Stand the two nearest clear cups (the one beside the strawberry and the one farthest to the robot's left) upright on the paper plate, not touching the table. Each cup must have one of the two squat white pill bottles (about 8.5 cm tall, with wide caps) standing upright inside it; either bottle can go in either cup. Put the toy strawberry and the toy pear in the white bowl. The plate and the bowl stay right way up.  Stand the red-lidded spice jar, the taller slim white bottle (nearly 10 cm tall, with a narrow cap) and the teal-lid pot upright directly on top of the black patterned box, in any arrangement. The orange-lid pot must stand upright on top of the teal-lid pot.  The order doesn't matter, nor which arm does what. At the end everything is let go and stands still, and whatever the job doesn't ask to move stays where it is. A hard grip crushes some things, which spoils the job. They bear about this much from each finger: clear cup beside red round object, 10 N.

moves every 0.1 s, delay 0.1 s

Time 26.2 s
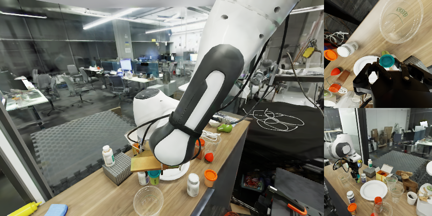C524 R485609345498599512400499491051e565470299

R466459502498492499490
R461470506497492499490
R457480508497492498490
R453488511496492498490
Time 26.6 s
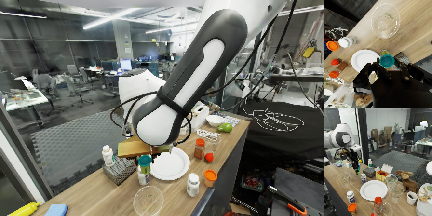C524 R476598347497599513401499485051e566468298

R450496513496492498490
R447501514496492498490
R447506515496492499490
R446508515496492499490
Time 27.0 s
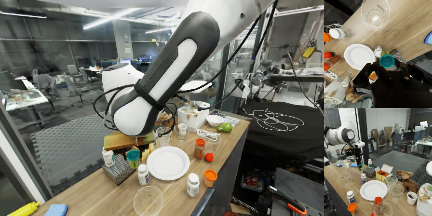C524 R463597351497599513402500478051e560474301

R447512514496493499490
R449514514496493499490
R460512509496495499490
R467515507496495499490
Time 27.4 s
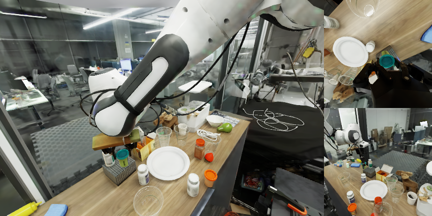C524 R453600356497599513403500474051e554483304

R473516504496495499490
R476516502496495499490
R480514501496496499490
R484512499496497499490
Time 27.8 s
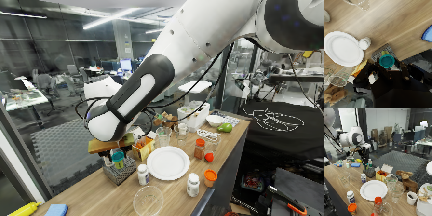C524 R447607359497599513404501471051e549492307

R487509498496497499490
R489507497496497499490
R491505496496498500490
R491505496496498500490
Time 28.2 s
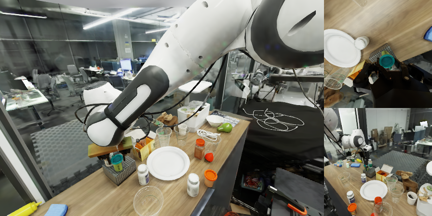C524 R445611359497599512405501470051e547496308

R492505496496498500490
R492504496497498500490
R492504495497498500490
R493503495496498500490
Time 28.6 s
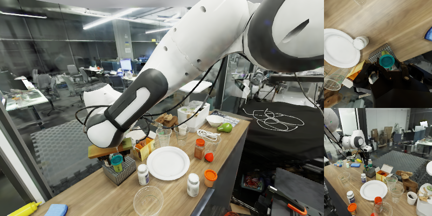C524 R445611360497599512405501470051e547497308

R493503495496498500490
R493503495496498500490
R493503495496498500490
R494503495497498500490
R496503495
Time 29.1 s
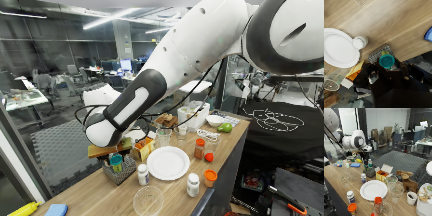C524 R444611359497599511405500469051e546498308

R498503496
R499503496
R500503497
R501503497
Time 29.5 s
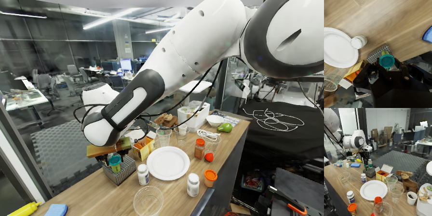C524 R443611359496599510405500468051e546499308

R501503497
R501502497499500499522
R501500497499500499522
R501500497499500500522
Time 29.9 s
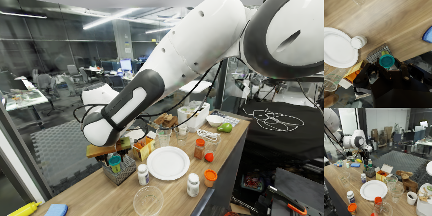C524 R443612359497599510405500468057e546500308

R501499499500500500515
R503486500500500500507
R503474499
R511462494500500501460
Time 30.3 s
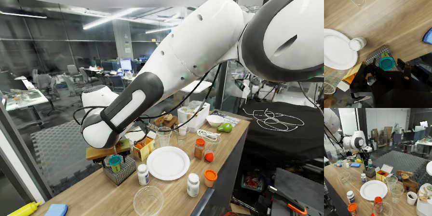C524 R442613358496600509405499468072e546499308

R520454489499500500460
R534456482498499501460
R547461476498498501467
R556470472497497501476
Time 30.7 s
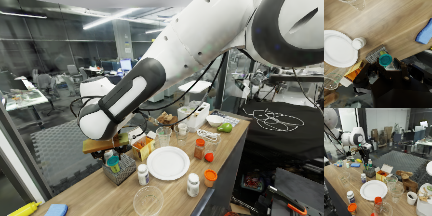C524 R443605356494600507405497467047e548494307

R561477470497497502485
R564482469497497503495
R565484469497497504500
R566485469497497504500
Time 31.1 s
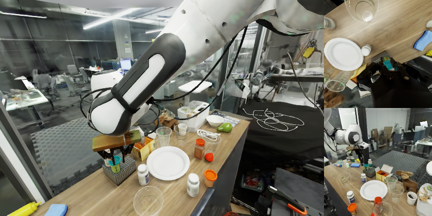C524 R454601348492600502407493464027e557481306

R566485469497497504500
R565486469498496504500
R565487469498496504500
R565488470498497504500
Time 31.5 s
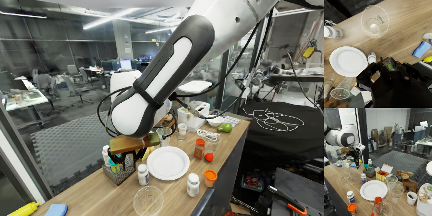C524 R465600340488599497408488462027e564472304

R565489470498497504500
R564491471499497504500
R562492473500497504500
R552492480501498503500
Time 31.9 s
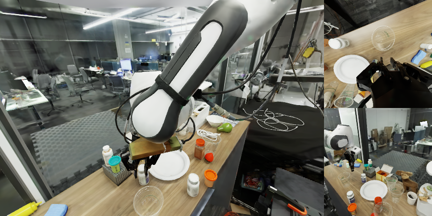C524 R478600331484598491411482459027e573465302

R548494483
R543496486501499502500
R539497487
R536498489
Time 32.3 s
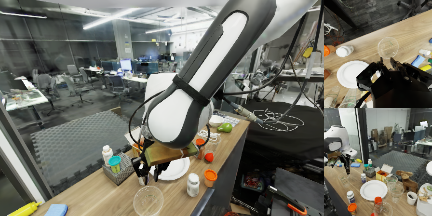C524 R486601326482598489412479457027e577461300

R531500493
R526501495503500501500
R523501496
R521502498
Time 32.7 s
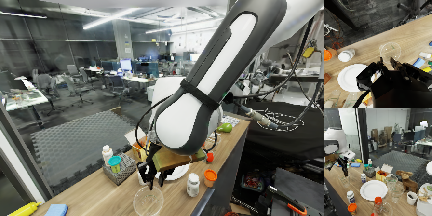C524 R489603323482598488412478457027e579461299

R519503498502501501500
R518504498
R517503499
R516502500
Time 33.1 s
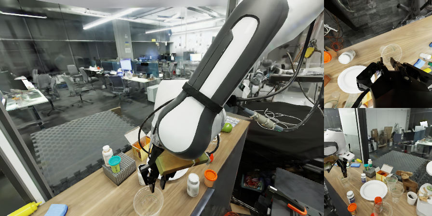C524 R490604322481597488413478457027e579461299

R515500501
R515499501
R514498501
R512497500
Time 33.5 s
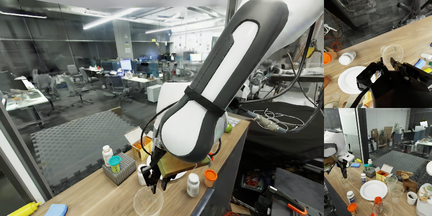C524 R492606322481597489412478457027e579461299

R509495500
R505494499
R502496500
hold
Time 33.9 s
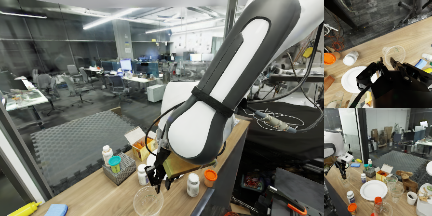C524 R494605322481598490412478457027e580460298

hold
R498502500
R498502500
R498502500
R498502500
R498502500
R498502500
R498502500
R498502500
R498502500
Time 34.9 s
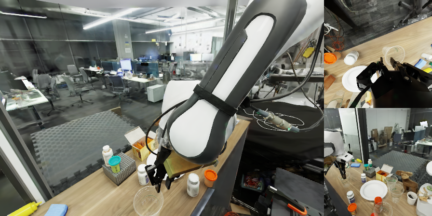C524 R494604322481598491412478457027e581459298

R498501500
R498501500
hold
hold
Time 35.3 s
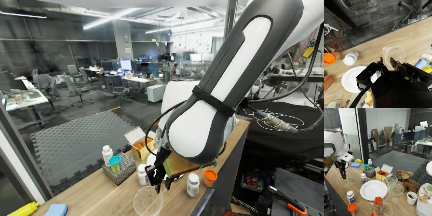C524 R494605322481598490412478457027e580460298

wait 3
R499510499
R497520497500499501500
R495529496
R492534497
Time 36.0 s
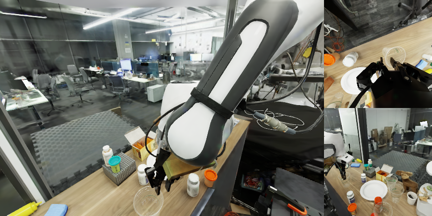C524 R494608321481598489412478457027e578461300

R492527499
R493518502
R495508504503499501500
R496502505503499501500
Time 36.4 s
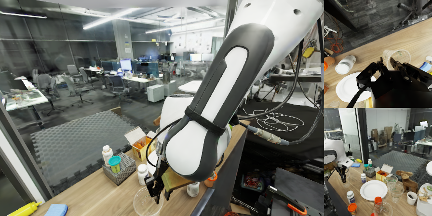C524 R493615320481597488412478458027e574465303

R497499505503499501500
R497499503503499501500
R499500502502499501473
R500500501502500501473
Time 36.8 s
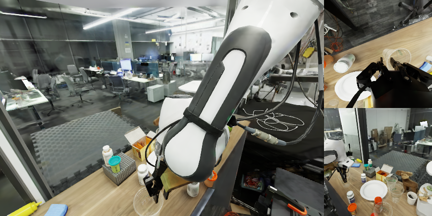C524 R492614321481598489413478457026e573465303

R501500500501501501475
R502501500500501500485
R503501499500501500494
R503501499
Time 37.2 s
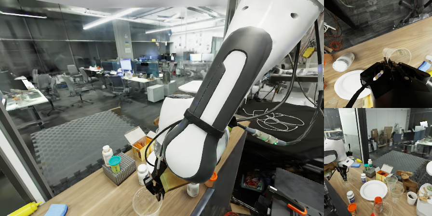C524 R491614321480597490413478456002e573465303

R503491500
R504481501
R506471510
R510462518
